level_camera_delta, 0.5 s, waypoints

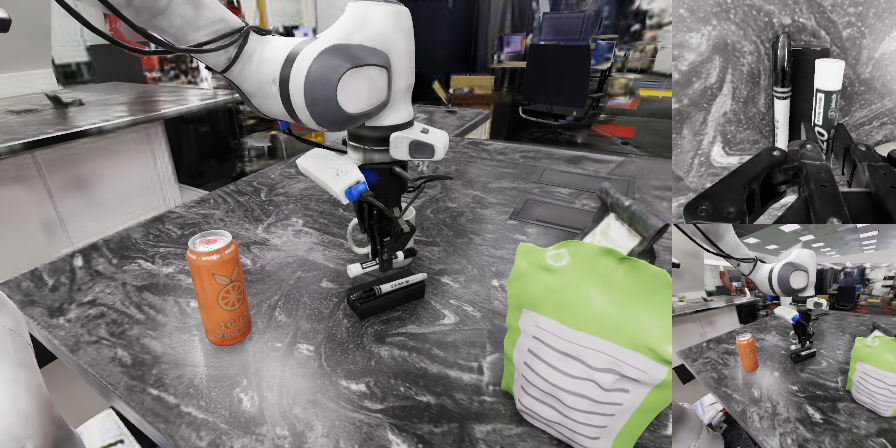R 56 332 520, 1 100 0, -43 1 90, 17. Camera 402, -2 46 89, 100 4 0

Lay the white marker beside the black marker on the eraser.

R498521500500500500483
